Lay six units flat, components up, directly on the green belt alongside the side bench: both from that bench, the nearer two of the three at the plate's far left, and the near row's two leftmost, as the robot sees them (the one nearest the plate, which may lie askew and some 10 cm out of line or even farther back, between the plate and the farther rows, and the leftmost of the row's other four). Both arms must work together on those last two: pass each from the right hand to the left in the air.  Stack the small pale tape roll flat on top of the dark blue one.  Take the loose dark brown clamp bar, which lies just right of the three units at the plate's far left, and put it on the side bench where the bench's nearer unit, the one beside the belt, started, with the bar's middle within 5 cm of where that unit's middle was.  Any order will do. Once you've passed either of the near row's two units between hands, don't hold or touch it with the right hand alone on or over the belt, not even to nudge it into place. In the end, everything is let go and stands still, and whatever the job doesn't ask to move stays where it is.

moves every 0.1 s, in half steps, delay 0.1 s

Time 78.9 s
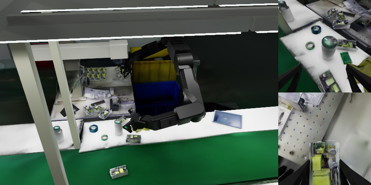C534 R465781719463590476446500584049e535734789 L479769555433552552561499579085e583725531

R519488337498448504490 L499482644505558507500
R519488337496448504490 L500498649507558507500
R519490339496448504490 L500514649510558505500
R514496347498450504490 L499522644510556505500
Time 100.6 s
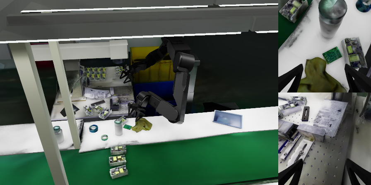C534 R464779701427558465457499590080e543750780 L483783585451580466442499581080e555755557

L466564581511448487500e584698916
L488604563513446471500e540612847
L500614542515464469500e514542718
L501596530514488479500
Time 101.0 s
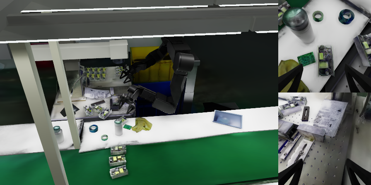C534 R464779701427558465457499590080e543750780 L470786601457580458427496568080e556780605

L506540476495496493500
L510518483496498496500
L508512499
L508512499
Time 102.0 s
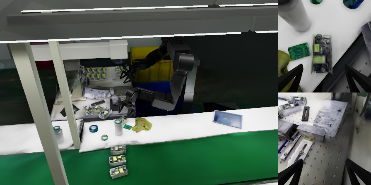C534 R464779701427558465457499590080e543750780 L470794602462583458425499566080e557780614

hold
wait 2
L498512496
L497522490500502500500
L497530484
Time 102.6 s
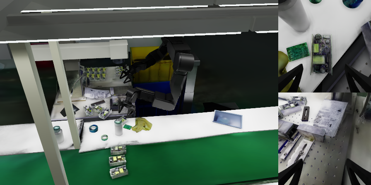C534 R464779701427558465457499590080e543750780 L470795602462583459425499566080e557781614

L498532480
L494532481
L492530483e492498473
L490526483e489496471
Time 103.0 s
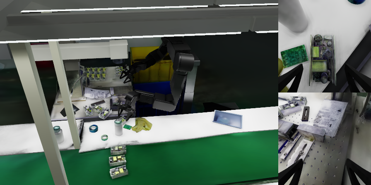C534 R464779701427558465457499590080e543750780 L469802599462583460426499567080e558781612

L484518480
L482506494
L484494499
L488494501
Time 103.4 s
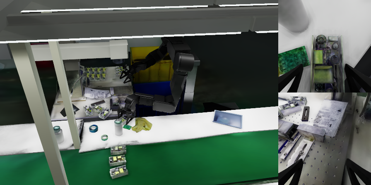C534 R464779701427558465457499590080e543750780 L469806596463583459426500567080e558780608

L490494501
L490492501
L492494501
L494494501
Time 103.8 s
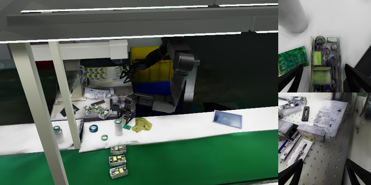C534 R464779701427558465457499590080e543750780 L468806596463583459426500567080e557780608

L496494502
L498496502
hold
hold
L500498500500502500460
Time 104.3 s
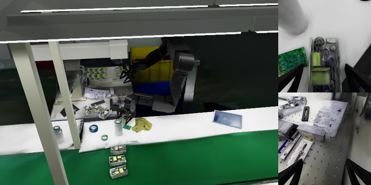C534 R464779701427558465457499590080e543750780 L467806596463583459426500567080e557780608

L500498500500502500460
L500496500500500500460
L500498498500500500460
L500500500500500500460
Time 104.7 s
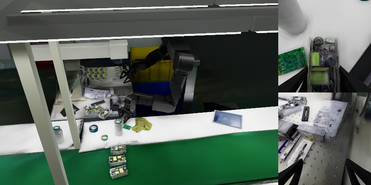C534 R464779701427558465457499590080e543750780 L467806596463583459426500567049e557780608

L500500500500500500460
L502486502
L504472504
L507442509
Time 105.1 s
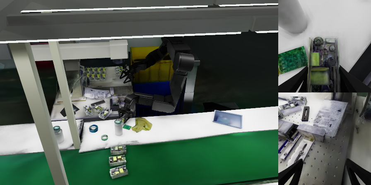C534 R464779701427558465457499590080e543750780 L468805597464584459426501567049e556780608

L509416511497504506490
L534412503499510510490
L563420492499514508490
L597448469497516506490
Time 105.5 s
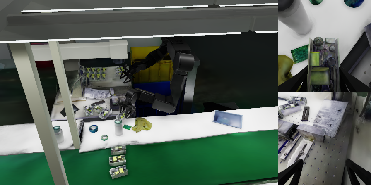C534 R464779701427558465457499590080e543750780 L470794599463584461428501569049e556780607

L610474460500520504490e631508476
L597482427500522504490e631494452
L586482395503516506490
L557476359491518505490
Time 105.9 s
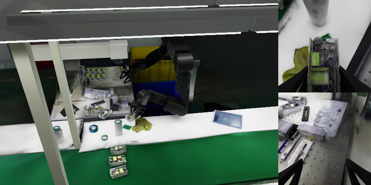C534 R464779701427558465457499590080e543750780 L491790590457585471441498581049e580780596

L543474339489514505490
L526484346492514503490
L522492347492514499490
L519502339494512495490
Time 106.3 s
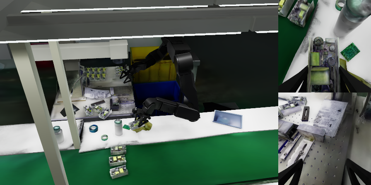C534 R464779701427558465457499590080e543750780 L496786564449583477455497589049e594768571

L519508335494508495490
L520510333494508495490
L521512337497510494490
L524514331497508492490
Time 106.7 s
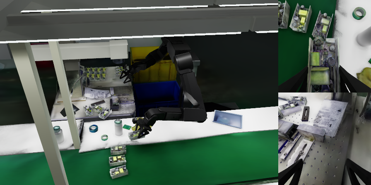C534 R464779701427558465457499590080e543750780 L496785536445582483467497594049e599755554

L524514329497506494490
L522522331499506494490
L521526333501506494490
L515540355498502496490
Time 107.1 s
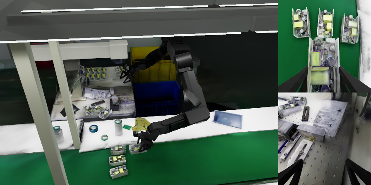C534 R464779701427558465457499590080e543750780 L498788508444582489479499598049e597741542

L517558381500500496490
L518582433503498494490
L520588462503492492490
L513568489504496496490
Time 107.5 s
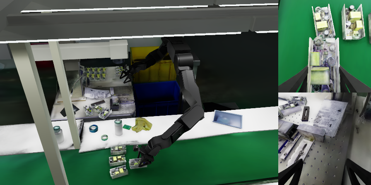C534 R464779701427558465457499590080e543750780 L499797490445582489482501598049e586735536

L502548500
L502536498
L502530498
L502520500
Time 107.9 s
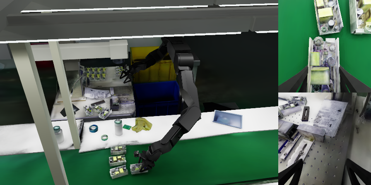C534 R464779701427558465457499590080e543750780 L499805489445583490482500598049e582736536

L502512502
L498506502
L498502502
hold
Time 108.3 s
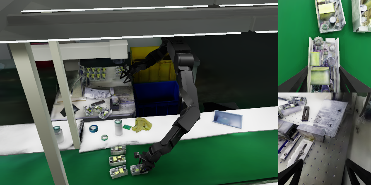C534 R464779701427558465457499590080e543750780 L500807489445583490481500598049e582737536

hold
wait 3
L500502500500500500526
L500502500500500500526
L500500500500500500524
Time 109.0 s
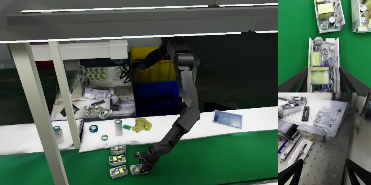C534 R464779701427558465457499590080e543750780 L500807489445583490481500598049e581737537

L500500500500500500506
L500502500
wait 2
L502488500
L502476500
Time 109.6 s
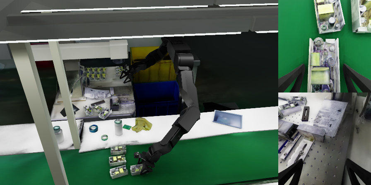C534 R464779701427558465457499590080e543750780 L500807489445583490481500598073e582737537

L498444500
L500422502
L493396505494504499500
L485384515494506501500
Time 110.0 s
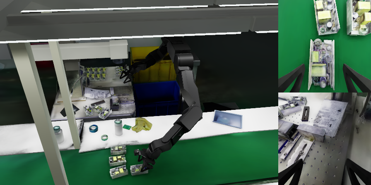C534 R464779701427558465457499590080e543750780 L500799490447584491479498598073e585736536

L458392560496516504505
L445408593496520500505
L428426622496526500500
L423438635498528502500
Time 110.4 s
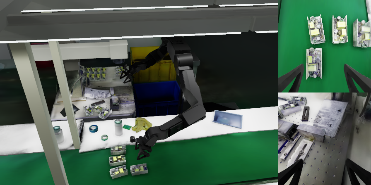C534 R464779701427558465457499590080e543750780 L494781499448585492485500599077e588734536

L418452645500528502500
L418454647500528500500
L418456643500528500500
L418460643500526502500
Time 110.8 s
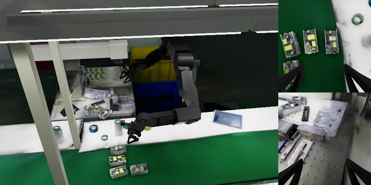C534 R464779701427558465457499590080e543750780 L482774521450587499498500600077e583737537

L422472643498526500500e425512509
L424478648500526500500e417506508
L429486642498528498500
L426494644500526498500
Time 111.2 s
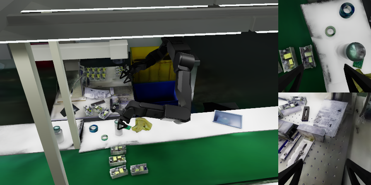C534 R464779701427558465457499590080e543750780 L466769549453588507515500599077e566741540

L426508646500524498500
L428514644500524498500e400506537
L431524636500524496500e402496537
L434534624497524494500
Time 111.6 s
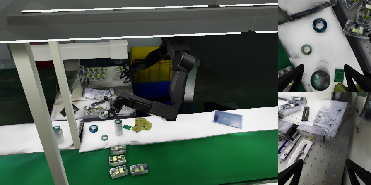C534 R464779701427558465457499590080e543750780 L453769574455588513528500596077e549745547

L432544622499520494500
L434550630501520492500
L434552624501518492500e405494572
L433550618499518492500e407484576
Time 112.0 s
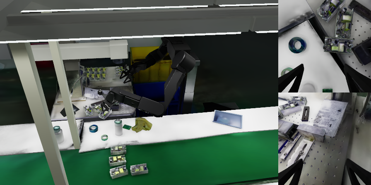C534 R464779701427558465457499590080e543750780 L438776602460590519545501589077e528746560

L441550599495516491500
L446552589497512494500
L465550555499506494500
L479546526499502494500
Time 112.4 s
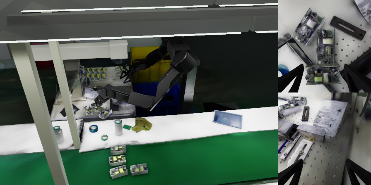C534 R464779701427558465457499590080e543750780 L426784623464590523555501583077e513743574

L492528503
L497514492
L499502492
L499500494
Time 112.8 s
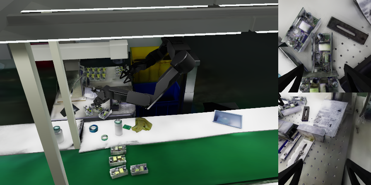C534 R464779701427558465457499590080e543750780 L424788625466591523556500583077e510743578

L501502494
L501502494
L500502496
hold
L498514498
L494526497
L494538495
L494540499
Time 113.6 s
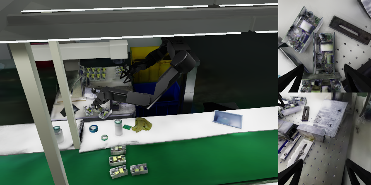C534 R464779701427558465457499590080e543750780 L423791624465591522555501583077e510743579

L491536509
L489534513
L489532513
L491532511
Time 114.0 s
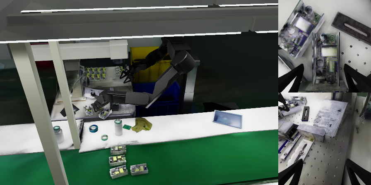C534 R464779701427558465457499590080e543750780 L421798625465591522555501583077e508742581

L495522506
L500510504
hold
L499498506
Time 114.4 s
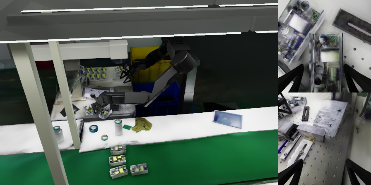C534 R464779701427558465457499590080e543750780 L420801625466592522555500583077e507742584

L499498506
L499498506
L499498506
L499498506
L500498504
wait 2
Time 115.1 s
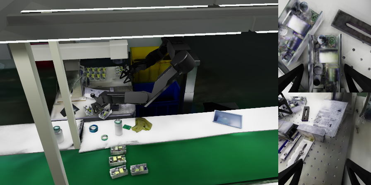C534 R464779701427558465457499590080e543750780 L420801626466591522555500583077e507742584

hold
L500500500500498500460
L500500500500498500460
L500500502500500500460
L500500500500500500460
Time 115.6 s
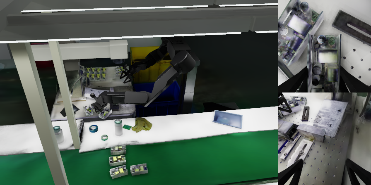C534 R464779701427558465457499590080e543750780 L420801626466591522555500584049e507742584

L500500500500500500460
L500500500500500500460
L502490500
L502478502
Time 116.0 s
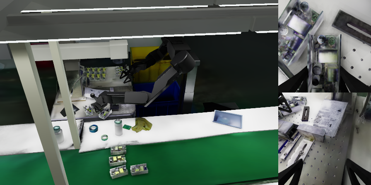C534 R464779701427558465457499590080e543750780 L420801626466591522555500584049e507742584

L502468504
L500464504
L498454502
L499448494
